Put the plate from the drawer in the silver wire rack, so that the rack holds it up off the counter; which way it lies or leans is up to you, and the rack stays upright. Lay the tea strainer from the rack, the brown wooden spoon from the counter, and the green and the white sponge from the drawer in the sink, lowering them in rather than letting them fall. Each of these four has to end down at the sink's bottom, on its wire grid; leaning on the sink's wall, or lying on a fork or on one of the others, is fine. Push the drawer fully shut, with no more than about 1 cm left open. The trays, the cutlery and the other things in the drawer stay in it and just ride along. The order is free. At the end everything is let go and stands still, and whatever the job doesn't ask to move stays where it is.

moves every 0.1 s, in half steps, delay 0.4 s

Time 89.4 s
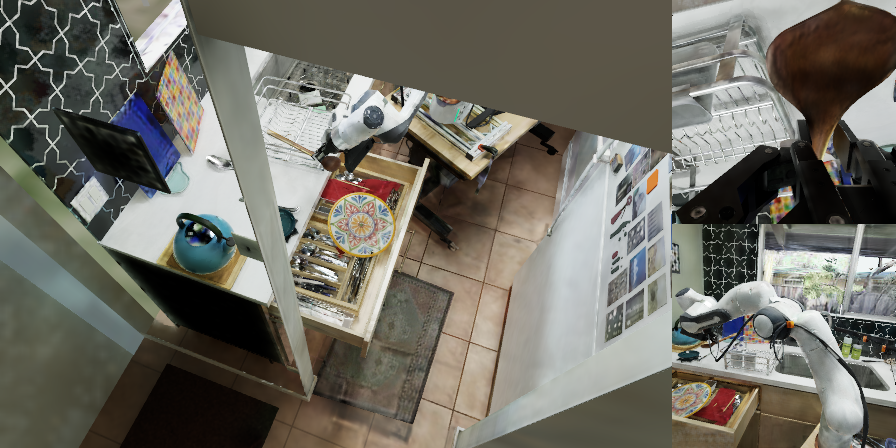C559 R475822514449581528445494417024e587760587

R488490599499522496490
R491492581499518496490
R491492581497518494490
R493492582497520492490
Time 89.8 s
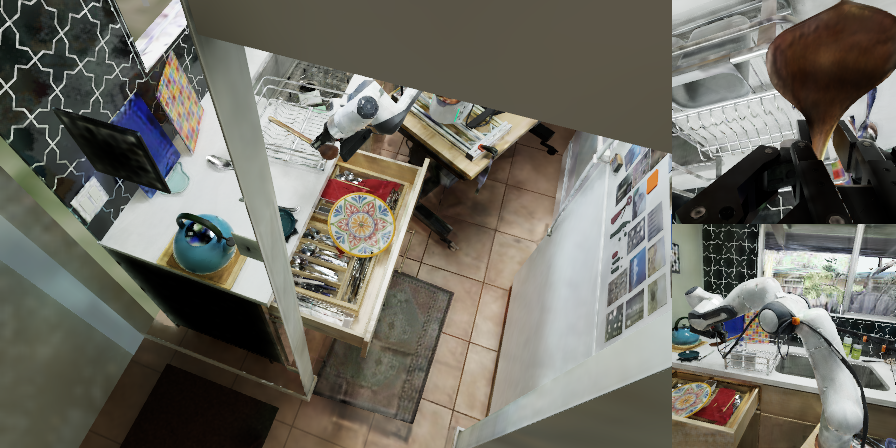C559 R474821526452581533439496421024e587756591

R493492592495522493490
R492492574495518495490
R493492578495520495490
R493494582495520495490
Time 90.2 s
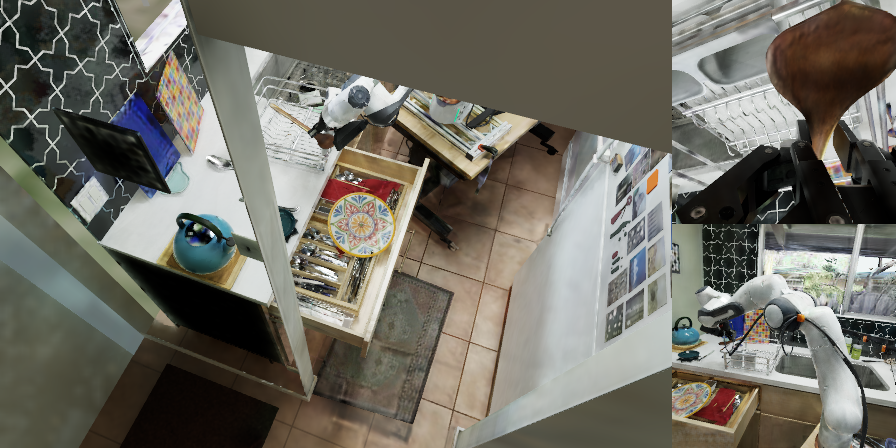C559 R472820538458583537432498427024e588753596

R493494590495522493490
R492494574495518495490
R492494576495520495490
R493494580495520497490
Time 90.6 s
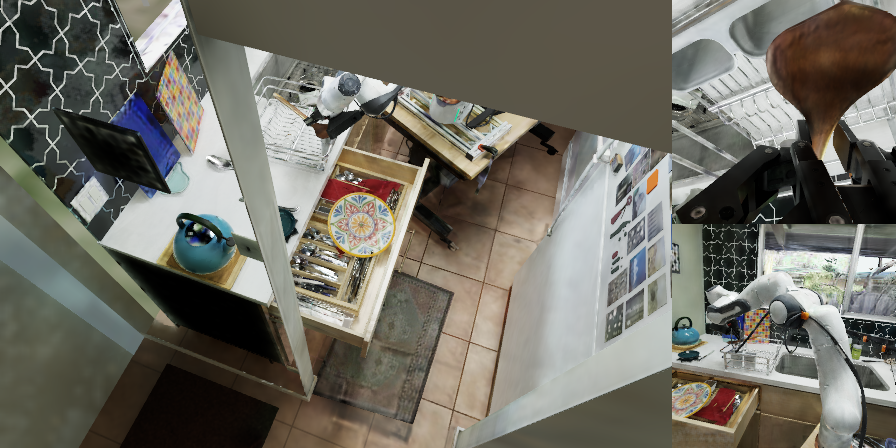C559 R471820550464585539426499433024e587751600

R492494588495522495490
R492494572495518497490
R492492576495518497490
R491494579495518497490
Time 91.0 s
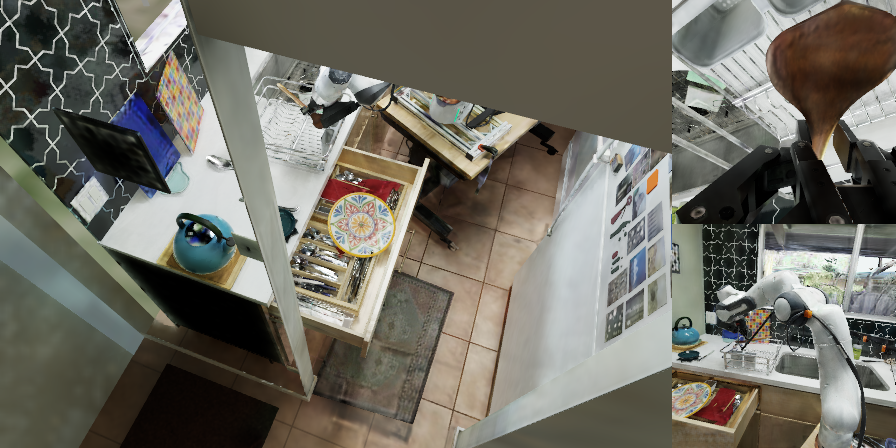C559 R470820562471587540420501440024e587749604

R490494589495522497490
R492494572496518499490
R492494576496518499490
R493494578494518499490
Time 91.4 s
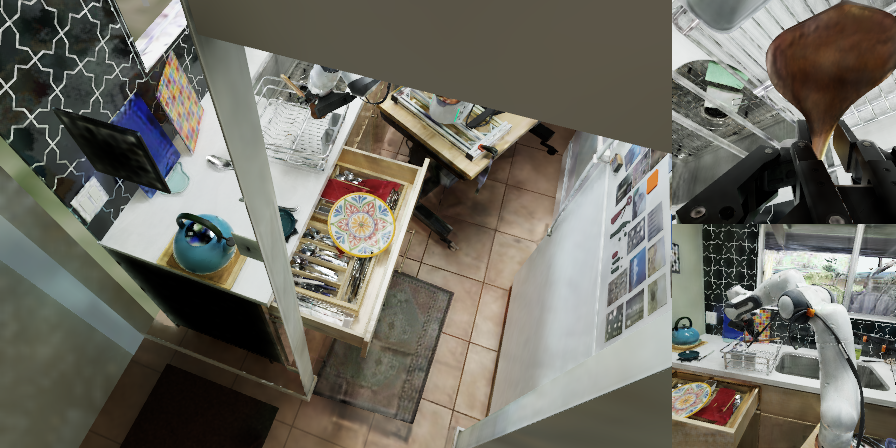C559 R468820576477588541414502448024e587747608

R490494587494520499490
R489494571494518501490
R488494573494518501490
R488496575494518501490
